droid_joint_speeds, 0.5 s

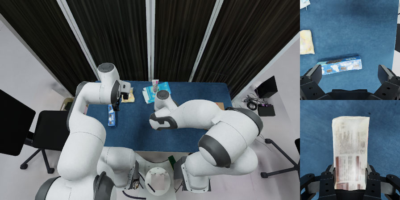R joints 16 -6 23 -157 5 152 53, 311 -13 118, -1 0 -100, -90 -44 1, 39. L joints 0 -41 0 -154 1 111 46, 324 247 316, -3 1 -100, -100 3 3, 85. Camera -102 39 1173, 47 2 -88, 2 -100 -1

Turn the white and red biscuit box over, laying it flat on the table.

[-0.01, 0.04, 0.00, 0.09, -0.02, -0.16, 0.02, 1.00, 0.00, 0.00, 0.00, 0.00, 0.00, 0.00, 0.00, 0.00]
